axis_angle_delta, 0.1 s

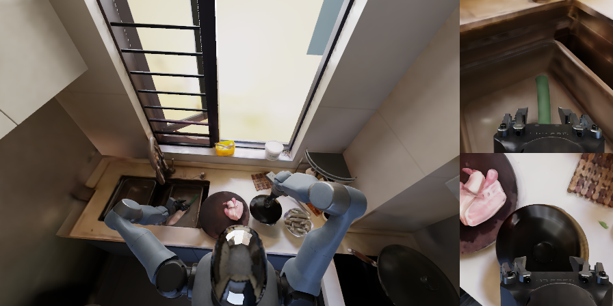R 451 -200 386, 8 6 -100, 65 -76 1, 70. L 521 368 122, 61 -33 -72, -48 -88 -1, 50. Camera -56 25 1433, 64 4 -76, 8 -100 2

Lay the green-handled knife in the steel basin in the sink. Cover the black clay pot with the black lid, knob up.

right position: -1.0 -2.0 1.0; rotation: 0.67 -0.73 -0.10 4.0; gripper: 7.0
left position: -1.3 0.2 3.4; rotation: -0.20 -0.16 -0.97 2.6; gripper: 5.0
